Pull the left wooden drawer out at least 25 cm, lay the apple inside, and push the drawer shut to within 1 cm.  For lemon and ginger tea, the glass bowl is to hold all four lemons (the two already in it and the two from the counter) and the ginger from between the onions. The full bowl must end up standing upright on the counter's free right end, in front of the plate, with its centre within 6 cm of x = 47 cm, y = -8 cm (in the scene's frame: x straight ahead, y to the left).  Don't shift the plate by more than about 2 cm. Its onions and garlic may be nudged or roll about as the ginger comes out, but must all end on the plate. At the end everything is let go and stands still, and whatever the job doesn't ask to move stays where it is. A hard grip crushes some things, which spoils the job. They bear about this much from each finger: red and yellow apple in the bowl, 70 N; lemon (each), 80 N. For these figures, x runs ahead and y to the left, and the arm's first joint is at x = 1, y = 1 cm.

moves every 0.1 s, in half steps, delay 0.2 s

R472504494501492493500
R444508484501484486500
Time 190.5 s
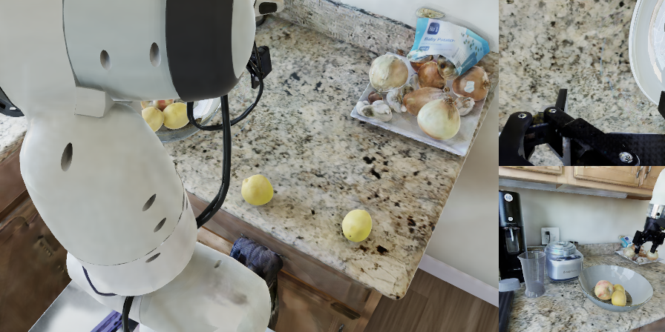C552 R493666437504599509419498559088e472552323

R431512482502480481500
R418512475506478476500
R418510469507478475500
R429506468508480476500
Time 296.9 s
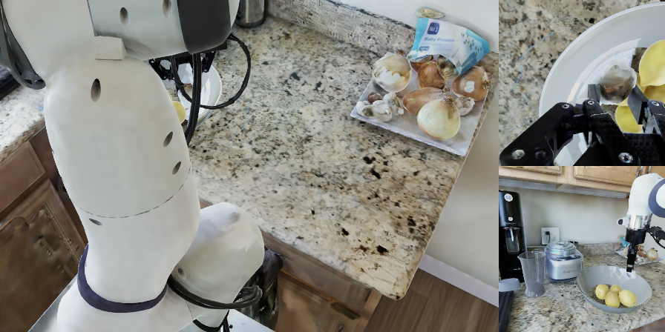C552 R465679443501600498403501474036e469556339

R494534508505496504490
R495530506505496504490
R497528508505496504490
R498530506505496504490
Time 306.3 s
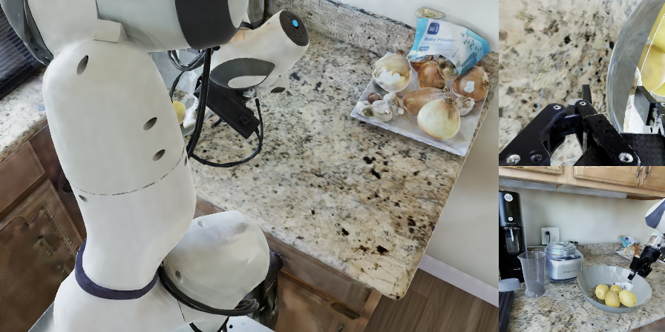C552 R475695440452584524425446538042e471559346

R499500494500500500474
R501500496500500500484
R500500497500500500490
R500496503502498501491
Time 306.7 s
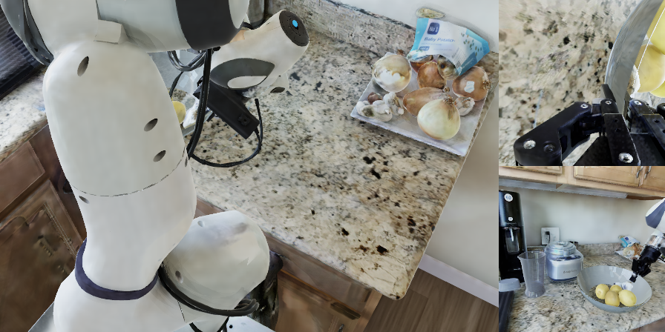C552 R475695440452584524425446538009e471559346

R500494503502498501491
R500494503502498501491
R500494503
R500494503
R500496503
R500494503
R512494497
R526494490
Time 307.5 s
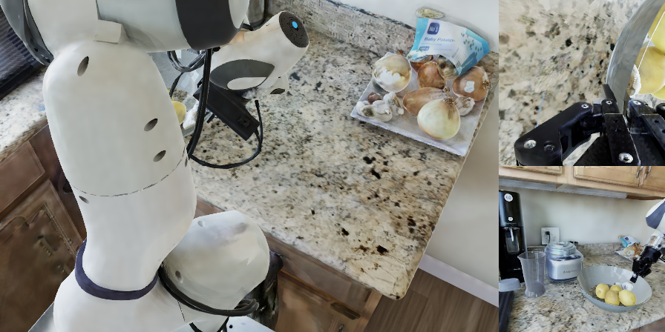C552 R475695439452584524425446538008e472559346

R546494480
R563494471
R579494460
R588494452
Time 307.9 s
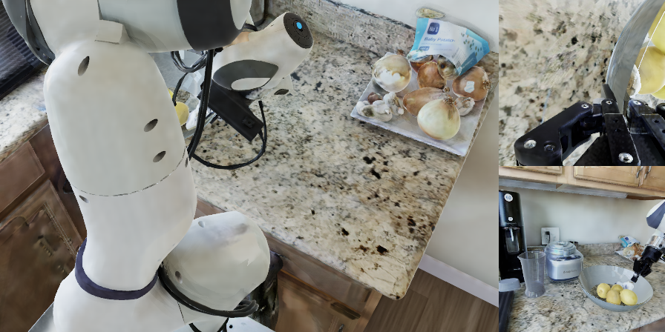C552 R478695438452584524424446537008e472559346

R579494453
R578494452
R578494452
R569494457
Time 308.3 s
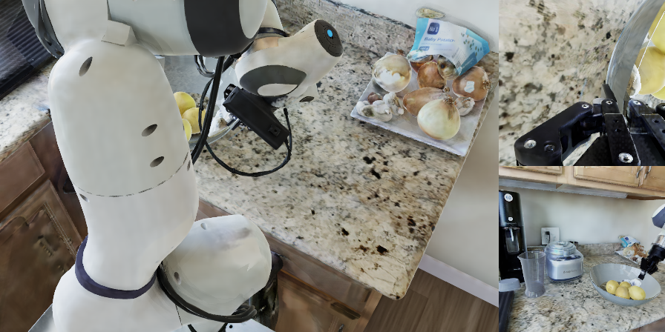C552 R490695433452584524425446538008e476558345

R573494455
R577494453
R570494458
R576494457
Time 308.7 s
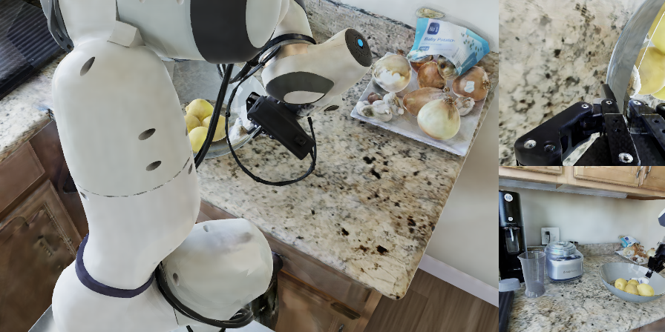C552 R502695427452584525425446538008e479558344

R580494458
R574494463
R580492466
R584492466
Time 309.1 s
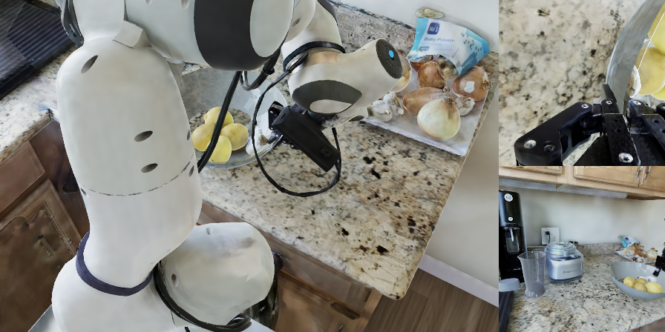C552 R513695420452584525425446538008e482558343

R579492473
R583492471e525512520
R589492470e528514522
R582492472
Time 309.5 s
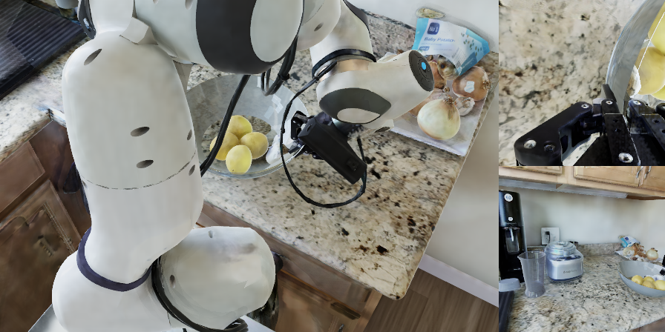C552 R523695414452584525425446538008e485559344

R585492472
R585492472
R577492476
R581494474
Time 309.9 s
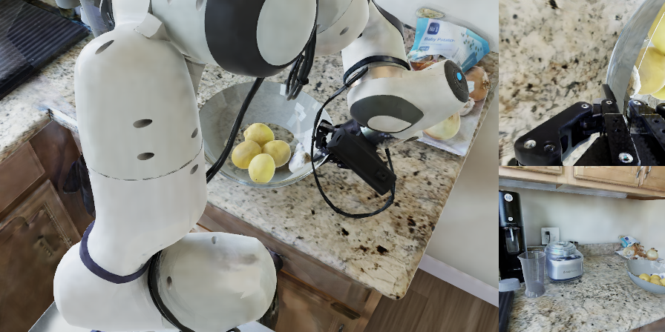C552 R537695407452584525425446538008e489560346

R586492470
R580492471
R586492468
R587492466
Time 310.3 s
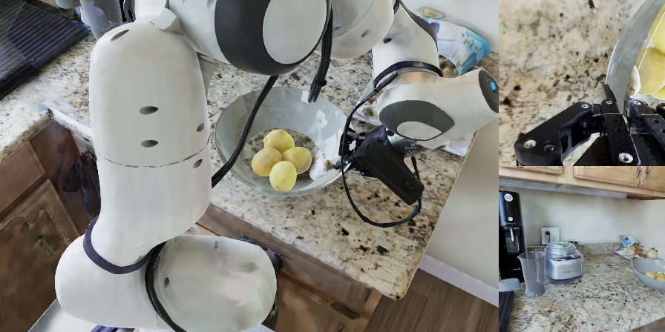C552 R547695403452584526425446538008e493563349

R579492470
R583492468
R580492468e548534522
R576494470496496505491e548534519
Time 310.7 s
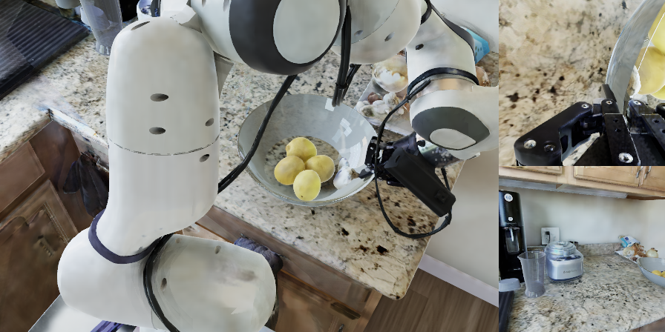C552 R558695397453584526425446538008e498566353

R555494482496496505491
R545494487496496505491
R536494493498496506491
R529494495498496506491
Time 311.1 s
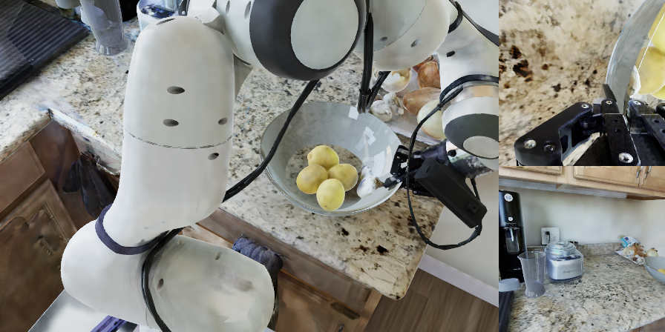C552 R569695391454585526424447538008e503569354

R526496495498496506491
R524496496498496506491
R521496496498496506491
R518496496498496506491
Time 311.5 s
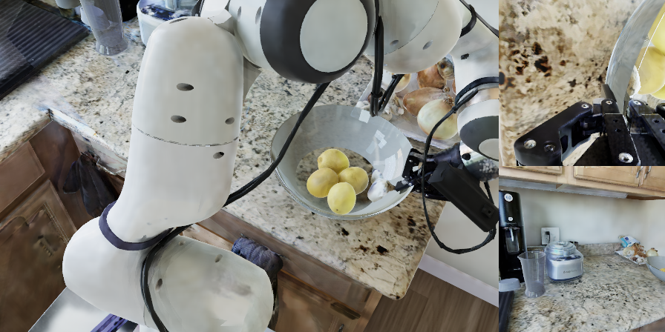C552 R574695389454585525424447538008e506572355

R517496498498496506491
R517496498498498506491
R511496499498498506491
R506496502498498506491
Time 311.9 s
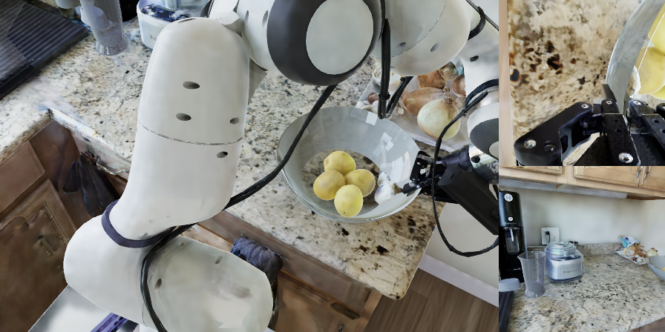C552 R577695388453585525424447538008e508573356

R501496506498496506491
R498496506498496506491
R495496506498496506491
R495496506498498506491
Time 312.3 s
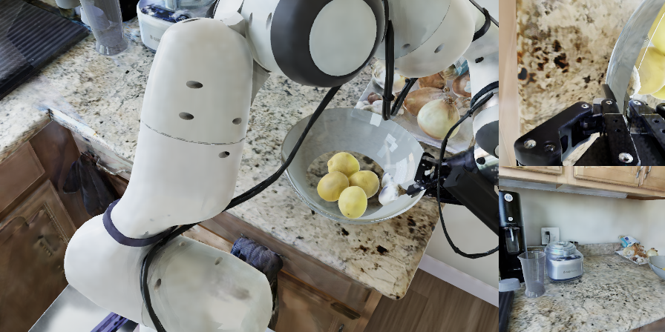C552 R579695387454585525424447538008e509574356

R495496506499498504491
R494496505
R494496505
R492496504
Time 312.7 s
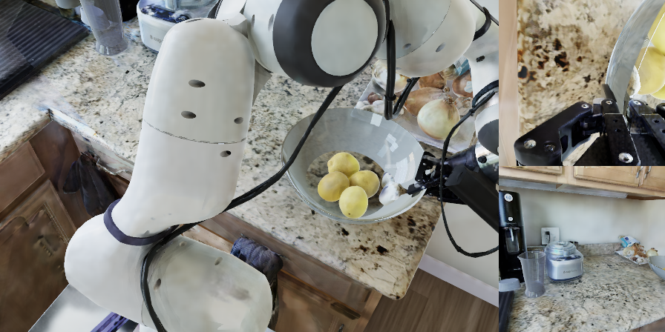C552 R579695388453585524424447537008e510575357

R493496502
R493496502
R494496501
R496494502
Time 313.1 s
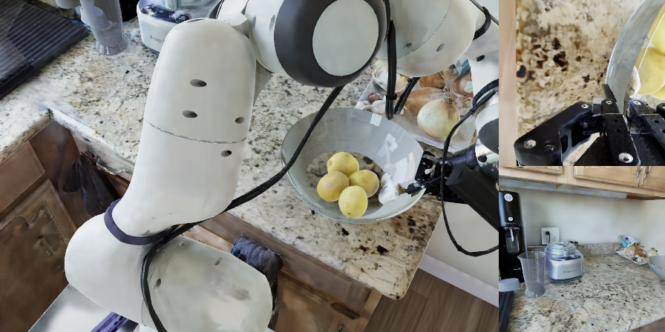C552 R579695388452584524424446537009e510575357

R497494500
R497494500
R497496500
R497496500
R497496500
R497496500
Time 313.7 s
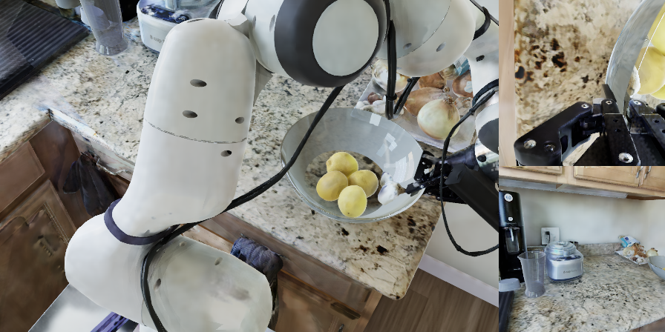C552 R578695388452584523424446537009e510575357

R497496500
R497496500
R497496500502500501540
R497494500502500501540
R500496500502500501540
R514514495498500493540
R527504485495500494530
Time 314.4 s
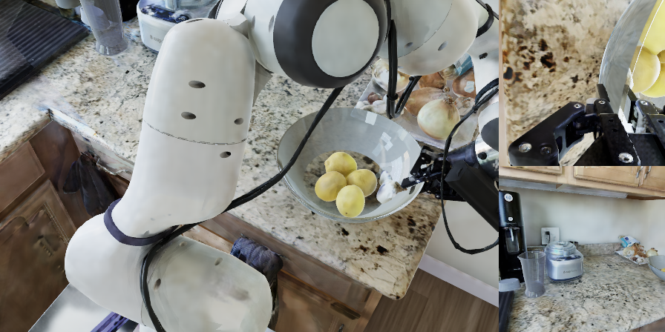C552 R577691389449582526426443536024e510574356

R538488477492498494521
R552464469492498494511
R563444468494498495500
R567434466494498495500
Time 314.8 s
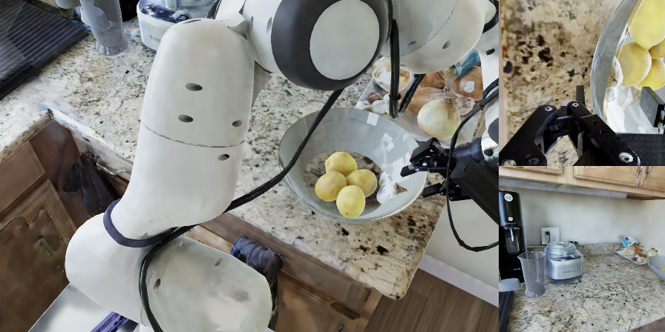C552 R579687388449582527426443536060e510572353

R567432469494498495500
R551460476494498495500
R535490487491498495500
R522514494491496495500
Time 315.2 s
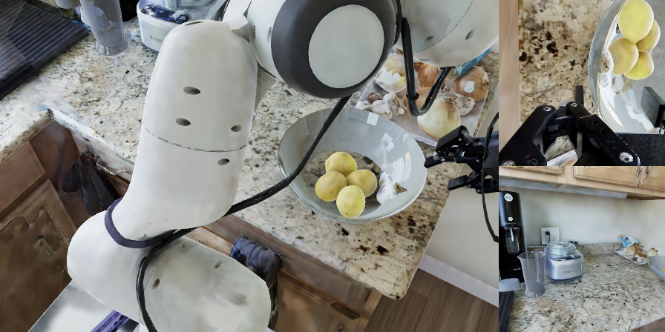C552 R586675384450582528426443536060e511571351

R515528497490496497500
R514530498491496495500
R514530498491496495500
R514528498492496497500
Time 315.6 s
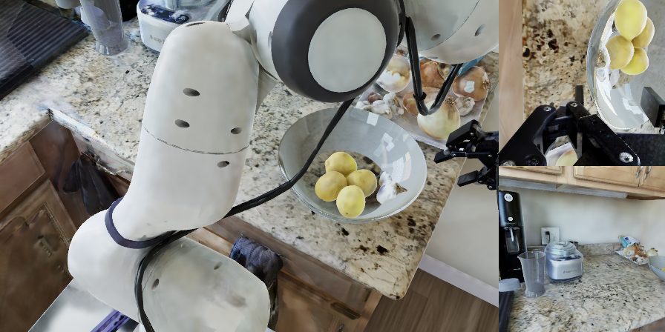C552 R587672383450582528426443536060e512571349

R514524501494498495500
R513518500495498496500
R510510500
R506502499
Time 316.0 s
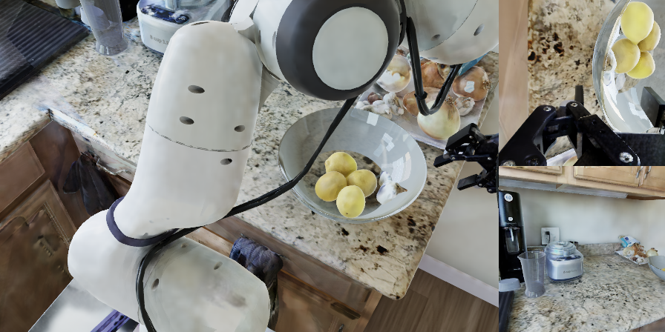C552 R588675383450583525426444537060e513572351

R503496500
R501494498
R498494499
R497496498
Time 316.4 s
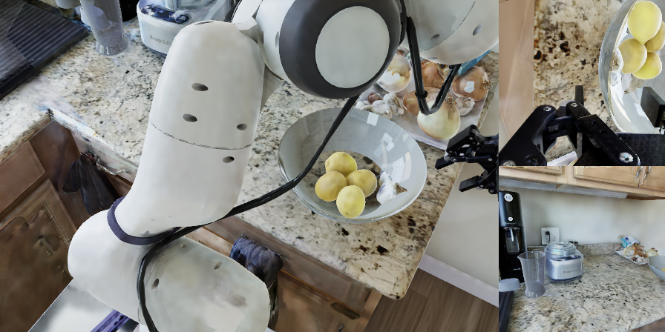C552 R589676383451584523425446538060e513573352

R497496498
R496496499
R496496499
R494496501
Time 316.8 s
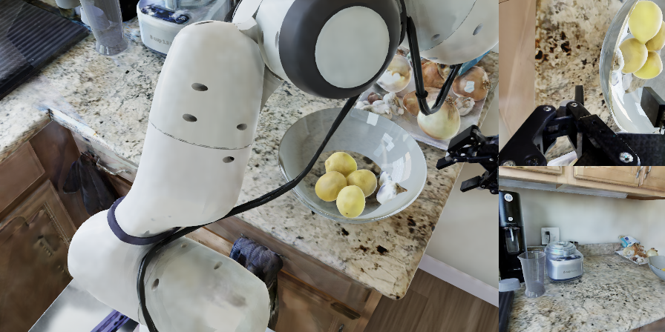C552 R590676383451584523425446538060e513573352

R494498501
R494498501
R494500501
R494502501
R496502499
hold
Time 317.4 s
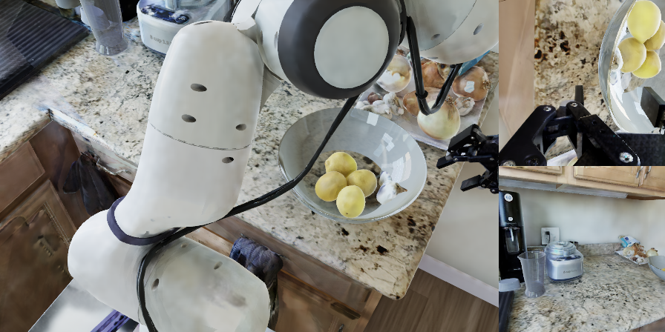C552 R590675383451584524425446538060e513573352

hold
hold
hold
hold
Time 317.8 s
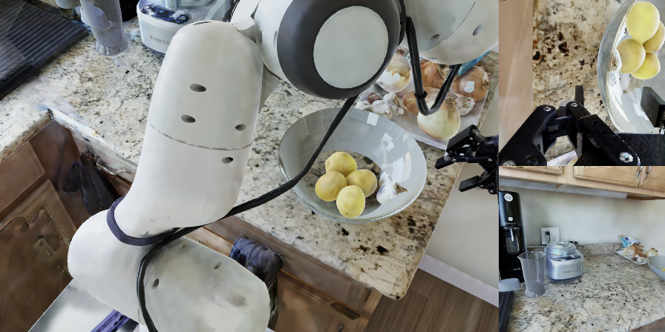C552 R589675383451584524425445537060e513573352

hold
hold
hold
hold
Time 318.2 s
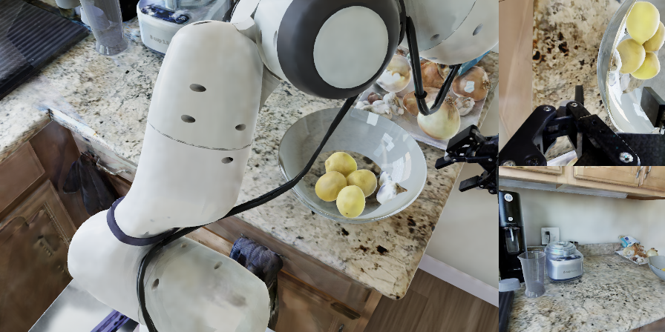C552 R589675383451584524425445537060e513573352

hold
hold
hold
hold
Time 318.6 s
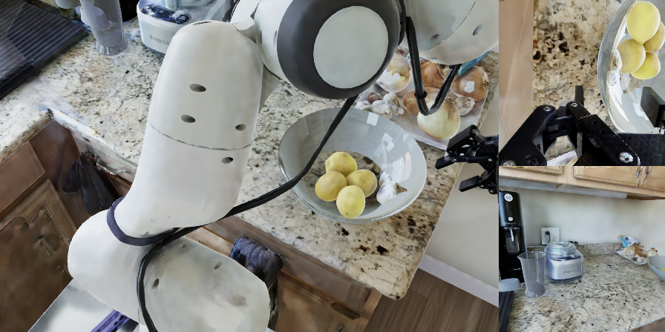C552 R589675383451584524425445537060e513573352

hold
hold
hold
hold
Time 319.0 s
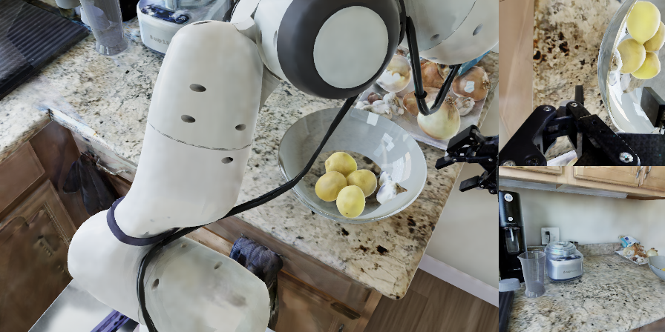C552 R589675383451584524425445537060e513573352

done
